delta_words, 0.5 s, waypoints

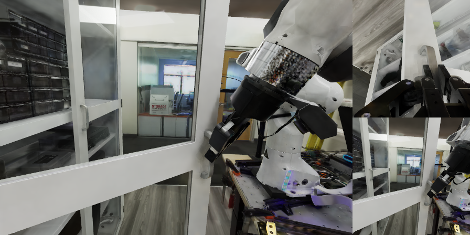R 85 137 313, -37 88 29, -62 0 -79, 15. Camera 126, 1 20 98, 100 -5 0

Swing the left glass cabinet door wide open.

R right 9 up 1 near 6 tipaway 0 close 15
